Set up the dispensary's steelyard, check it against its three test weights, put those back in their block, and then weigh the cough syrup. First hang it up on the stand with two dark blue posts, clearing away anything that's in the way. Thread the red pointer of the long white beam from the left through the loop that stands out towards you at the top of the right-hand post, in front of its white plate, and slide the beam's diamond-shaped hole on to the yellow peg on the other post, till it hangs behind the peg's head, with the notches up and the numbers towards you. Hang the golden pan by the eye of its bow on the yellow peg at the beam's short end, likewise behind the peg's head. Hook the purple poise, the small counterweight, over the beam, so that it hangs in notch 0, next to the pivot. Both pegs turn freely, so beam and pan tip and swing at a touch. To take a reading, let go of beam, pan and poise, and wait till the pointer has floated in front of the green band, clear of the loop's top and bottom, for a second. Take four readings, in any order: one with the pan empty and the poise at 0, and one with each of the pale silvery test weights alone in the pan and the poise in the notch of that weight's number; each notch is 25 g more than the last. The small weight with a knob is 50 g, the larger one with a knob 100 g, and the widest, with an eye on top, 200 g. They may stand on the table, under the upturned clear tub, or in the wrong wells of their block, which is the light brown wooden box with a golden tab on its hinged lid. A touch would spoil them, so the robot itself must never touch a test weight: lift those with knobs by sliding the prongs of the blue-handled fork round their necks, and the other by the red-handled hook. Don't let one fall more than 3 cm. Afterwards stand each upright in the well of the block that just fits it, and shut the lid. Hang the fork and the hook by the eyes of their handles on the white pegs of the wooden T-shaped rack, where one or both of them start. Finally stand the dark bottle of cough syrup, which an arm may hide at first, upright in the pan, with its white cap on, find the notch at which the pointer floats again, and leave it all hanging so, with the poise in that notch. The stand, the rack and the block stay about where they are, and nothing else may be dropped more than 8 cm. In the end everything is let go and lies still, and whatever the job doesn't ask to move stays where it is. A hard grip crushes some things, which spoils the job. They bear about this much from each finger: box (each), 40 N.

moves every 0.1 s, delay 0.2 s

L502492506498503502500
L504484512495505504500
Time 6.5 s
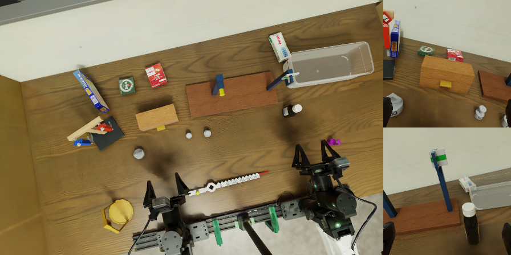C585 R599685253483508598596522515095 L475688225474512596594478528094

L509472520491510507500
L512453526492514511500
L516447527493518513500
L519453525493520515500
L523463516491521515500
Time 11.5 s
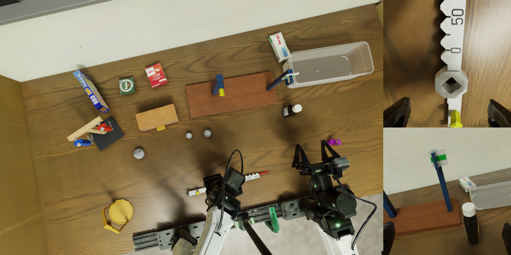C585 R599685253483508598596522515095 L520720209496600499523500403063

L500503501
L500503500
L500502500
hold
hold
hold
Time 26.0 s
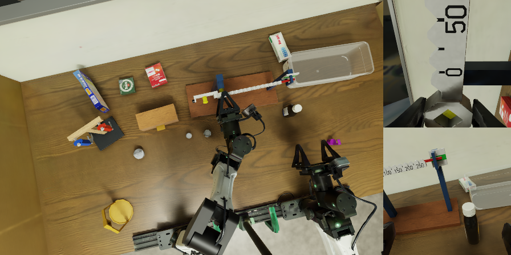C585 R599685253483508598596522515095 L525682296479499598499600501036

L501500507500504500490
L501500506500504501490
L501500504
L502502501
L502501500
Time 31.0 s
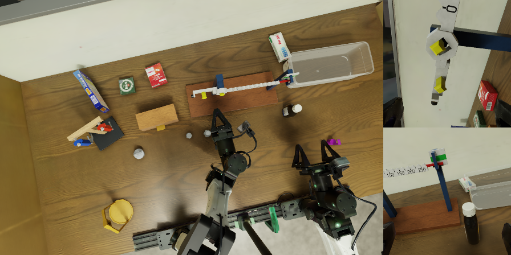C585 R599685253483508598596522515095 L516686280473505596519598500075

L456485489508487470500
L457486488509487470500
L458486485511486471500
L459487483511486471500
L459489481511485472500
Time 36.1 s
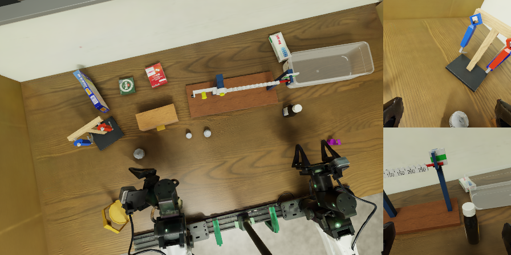C585 R599685253483508598596522515095 L445685221415541533521470593075

L492503467519479494490
L493503467519479495494
L494504466519478495492
L495504466519478496494
L494503466520478496492
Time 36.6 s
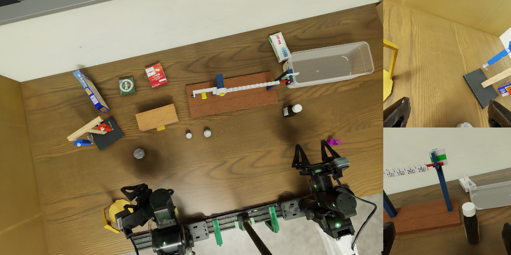C585 R599685253483508598596522515095 L442687206412544518493451587061

L494503467519478496494
L495504467518479496492
L496505471517481496494
L497505480513486497500
L493508490508489500500
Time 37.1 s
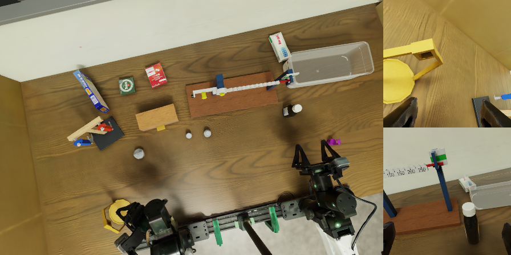C585 R599685253483508598596522515095 L440688191412547502466434567049

L490512495503491501500
L489512497499492502500
L489510496497493502500
L492506497497494502500
L493505497496495502500
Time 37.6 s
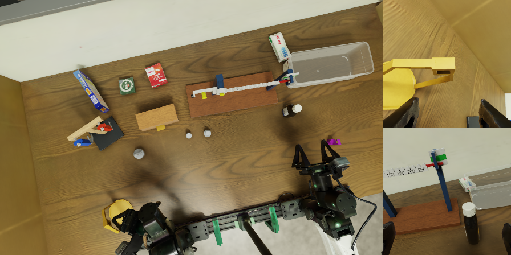C585 R599685253483508598596522515095 L436690188411545494460427556048

L492504499497496503500
L491505499496496503500
L492506499495496503500
L494505499494497502500
L496503498494498501500
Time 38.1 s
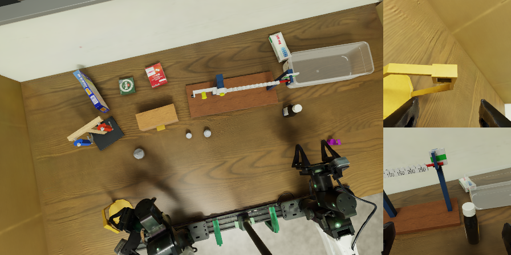C585 R599685253483508598596522515095 L433692188410542489459426553048

L498501498496499501500
L498500499496500500500
L499500499497500500500
L499500500497500500500
hold
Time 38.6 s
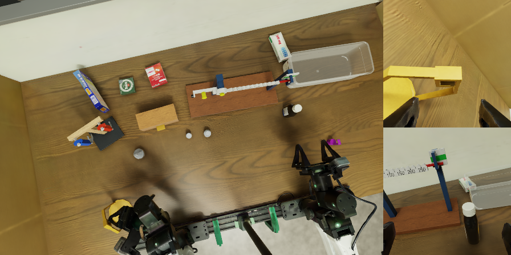C585 R599685253483508598596522515095 L433693187410541486458428555048

hold
hold
hold
hold
L494501500
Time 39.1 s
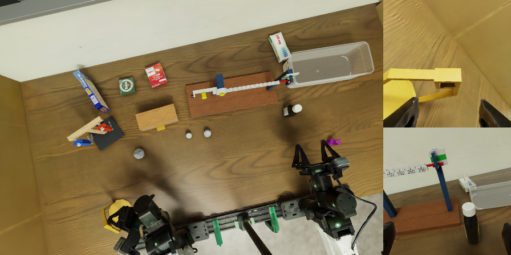C585 R599685253483508598596522515095 L433693187410541485458428556048

L488503498
L492507496497501498500
L494513496495503496500
L494512499496503496500
L493513498497503496500
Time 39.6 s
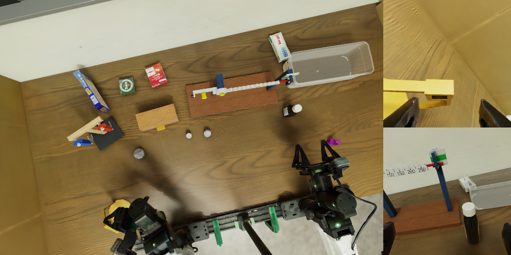C585 R599685253483508598596522515095 L429692186409538483459426554048

L495512499497503496500
L496512499497503496500
L495511500498502496500
L494510499498502497500
L496510499498502497500
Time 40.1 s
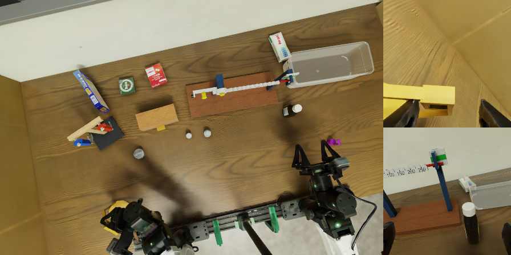C585 R599685253483508598596522515095 L425694185409538483459428555048

L499509500498503497500
L500508501499503497500
L501507501500502497500
L501506501500502497500
L501506501
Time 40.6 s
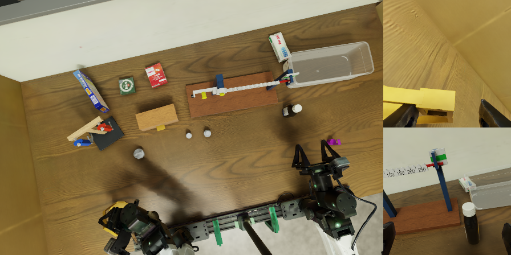C585 R599685253483508598596522515095 L424695185409539482459429557048

L502506501
L502505501
L502504501
L501502500
hold
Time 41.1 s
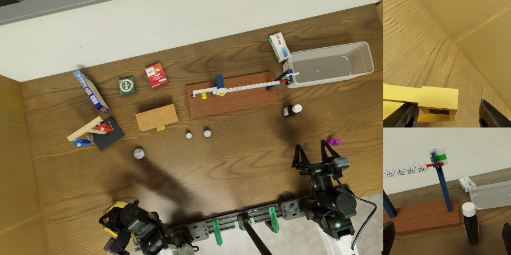C585 R599685253483508598596522515095 L424696185410540484458430557048

hold
hold
hold
hold
L500499500500499501460
L500500500501499501460
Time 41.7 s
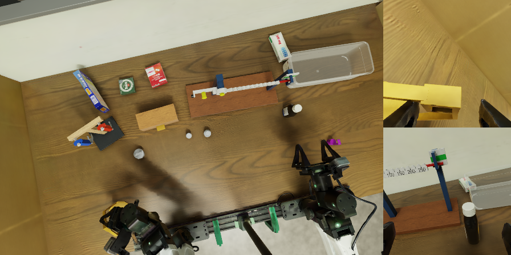C585 R599685253483508598596522515095 L424697185410541484458430558048

L500499500501499501473
L500499500500499501474
L500499500500500501474
L499499499500499501474
hold
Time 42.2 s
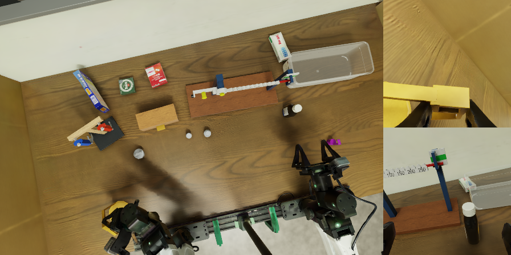C585 R599685253483508598596522515095 L424697185410541484458430557026

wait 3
L500483500
L501466501
L502449505501502501490
L501436512505504504490
L508441523508510506490
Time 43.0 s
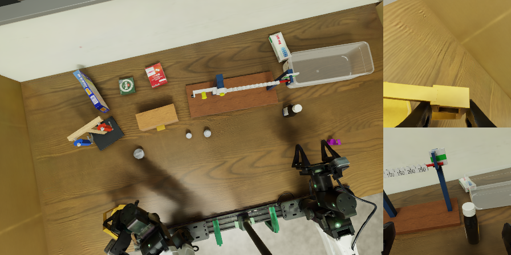C585 R599685253483508598596522515095 L426694183413544480454436561026

L517453530507514505490
L518468527506513503490
L520471528506514503490
L522472530507515503490
L521473528507514503490
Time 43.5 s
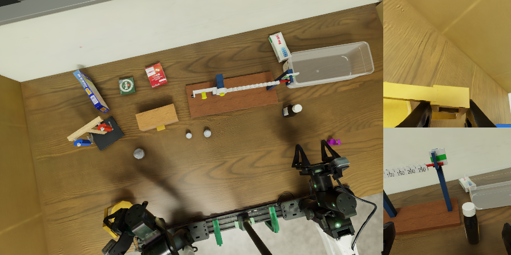C585 R599685253483508598596522515095 L433682192410544497466434567026

L521473528507514503490
L524473529506515502490
L522474526507513502490
L523474527507513502490
L525475529506515501490
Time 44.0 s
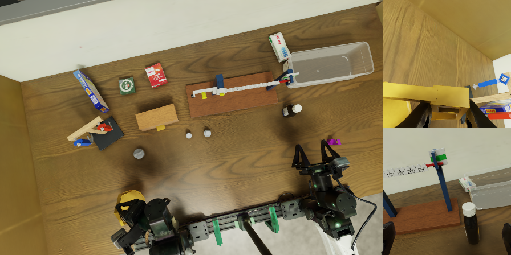C585 R599685253483508598596522515095 L443678204412543520483433572026

L522476526506513501490
L523476526506514500490
L525477528505515500490
L524476526504514500490
L525477529504516500490
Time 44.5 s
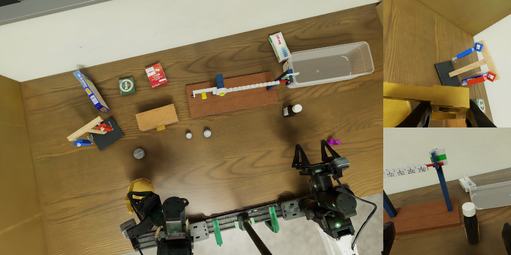C585 R599685253483508598596522515095 L454674214418542539499430572026

L528476532504518500490
L526478529503517499490
L529480530502518499490
L531481533502520499490
L529482530502519499490
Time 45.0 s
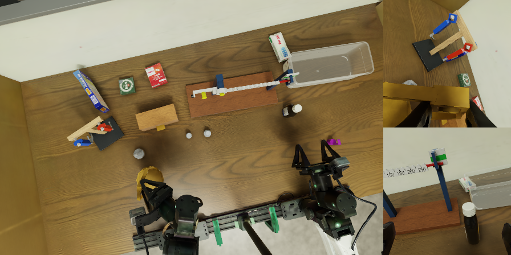C585 R599685253483508598596522515095 L463670225427541555513430570026

L530482530502520499490
L534482532502521499490
L532483530501520499490
L533485530501521500490
L535485533502522499490
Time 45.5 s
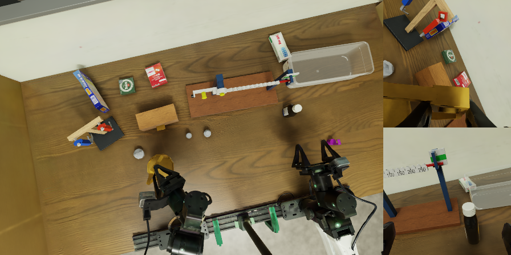C585 R599685253483508598596522515095 L474670236441542569527430565026

L533486529502521499490
L535488530501522500490
L538486533502523500490
L535487529501522500490
L537487530501523500490
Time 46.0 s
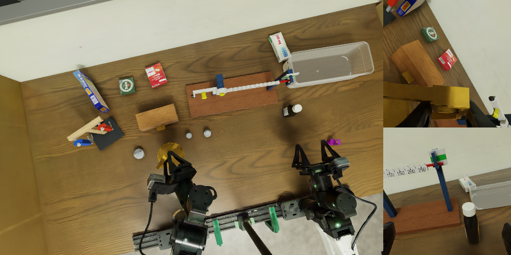C585 R599685253483508598596522515095 L484670247458541581540429557026

L540482533503524499490
L537481531504522499490
L537483531503523499490
L539483533504524499490
L535481530504522499490
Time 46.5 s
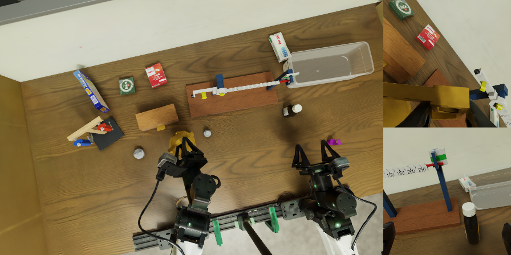C585 R599685253483508598596522515095 L495672257477543587553430548026

L537482530503523499490
L538480532504524499490
L534478531505521498490
L534484531505521498490
L534488533505522498490
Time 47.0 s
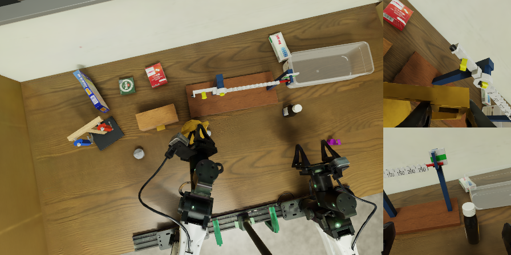C585 R599685253483508598596522515095 L506674268498544590562430535026

L527487525505518499490
L519497520504514499490
L513502520506510499490
L509506518505508499490
L507515513501506500490
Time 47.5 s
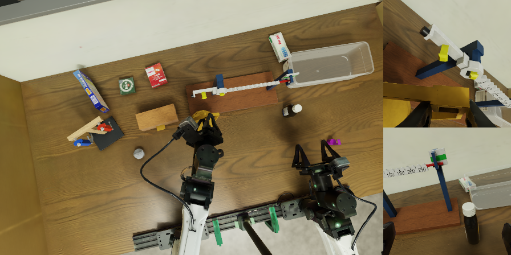C585 R599685253483508598596522515095 L513677277512540591565428523026

L505517509500506500490
L504517509500505500490
L503514507500505500490
L503506508500504500490
L503498509501504500490
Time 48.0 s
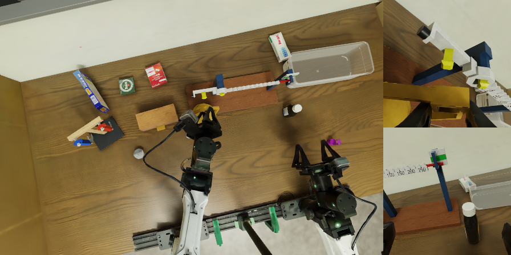C585 R599685253483508598596522515095 L513684282514540591566428522026

L503493510502504499490
L504491511503504499490
L505490512503505499490
L505490513504505499490
L505489514505505499490
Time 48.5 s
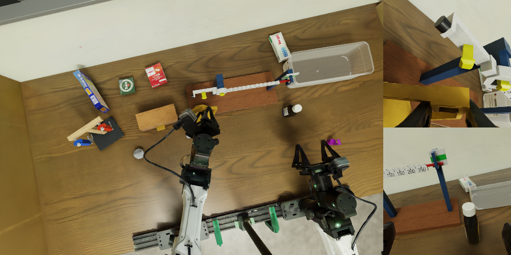C585 R599685253483508598596522515095 L513689283513543589566429525026

L506485513505504499490
L506483510505504499490
L506481510505504499490
L506481510505504499490
L506481510505504499490
